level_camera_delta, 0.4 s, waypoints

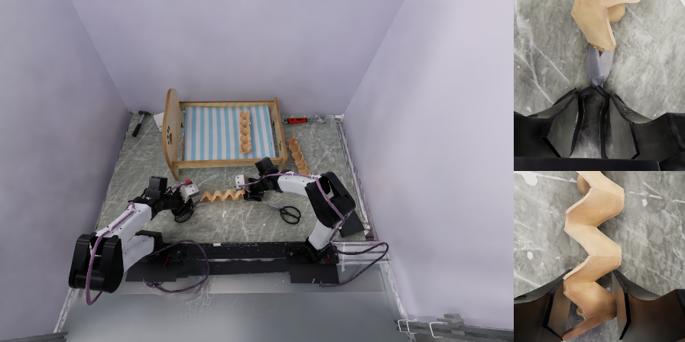R 14 951 440, -71 70 -1, -16 -15 98, 42. L -227 956 383, 61 70 36, 52 0 -86, 35. Camera 974, 5 86 51, 100 -6 0

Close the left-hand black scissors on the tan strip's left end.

R500500500500500500497 L499496498499500501515
